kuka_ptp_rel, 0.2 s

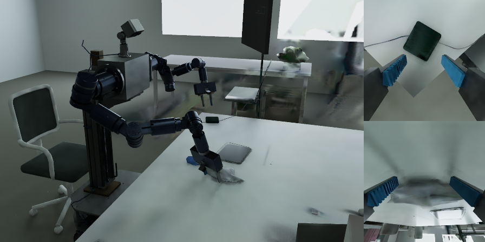R joints 156 -89 39 41 56 -75 -31, 589 -243 28, 20 31 -93, -86 51 -1, 92. L joints -73 -36 57 -115 -75 97 36, 313 626 112, 25 -25 -94, -69 -73 1, 60. Camera 953 -1675 852, -32 88 -34, 94 34 0

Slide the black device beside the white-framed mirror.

R: PTP_REL {A1 -1.84, A2 4.78, A3 1.53, A4 10.30, A5 -0.42, A6 -4.92, A7 3.36}
L: PTP_REL {A1 -0.25, A2 5.18, A3 11.47, A4 0.42, A5 5.73, A6 -1.82, A7 -4.48}
L: GRIP(57.2)
